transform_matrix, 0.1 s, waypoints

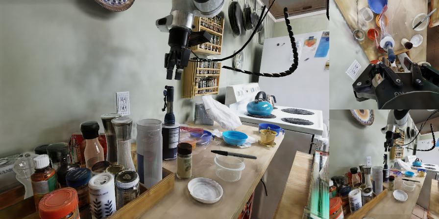R 509 263 321, 4 16 -99, -94 33 2, 60. Camera 106 730 330, 68 -71 -21, -72 -69 0
matrix: -0.331 -0.943 0.036 0.509 -0.930 0.332 0.157 0.263 -0.160 0.018 -0.987 0.321; gripper: 0.060

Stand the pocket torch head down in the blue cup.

matrix: -0.328 -0.943 0.058 0.514 -0.929 0.333 0.160 0.273 -0.170 -0.001 -0.985 0.272
